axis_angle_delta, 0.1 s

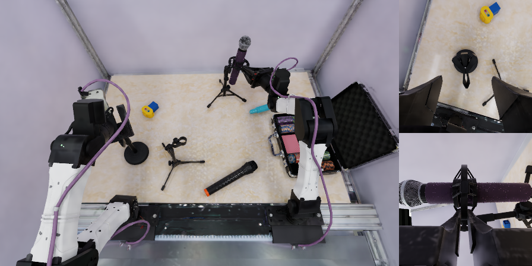R 601 -163 178, 87 50 -4, -16 19 -97, 10. L 232 326 272, 70 21 -68, 30 -96 1, 88. Camera -109 18 862, 49 3 -87, 0 -100 -4

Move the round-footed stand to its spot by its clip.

right position: -0.1 0.1 -0.3; rotation: -0.01 0.86 0.51 0.8; gripper: 0.0
left position: 0.9 0.2 -2.2; rotation: 0.04 0.70 0.72 3.5; gripper: 8.8
